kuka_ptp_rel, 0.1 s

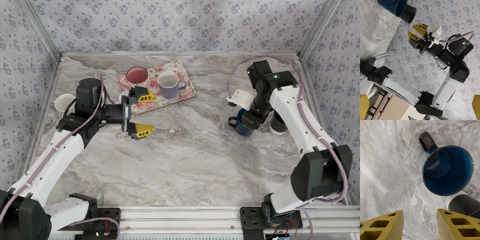R joints 12 88 81 -74 1 -46, 290 -244 174, 15 1 -99, 84 -53 12, 31. L joints -17 67 51 -13 63 -92, 248 81 281, 15 -96 -22, 50 -12 86, 93. Camera -162 -1 958, 50 0 -87, 0 -100 0

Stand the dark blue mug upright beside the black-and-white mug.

R: PTP_REL {A1 -0.04, A2 0.10, A3 0.05, A4 0.01, A5 -0.01, A6 -0.04}
R: GRIP(31.9)
L: GRIP(93.0)
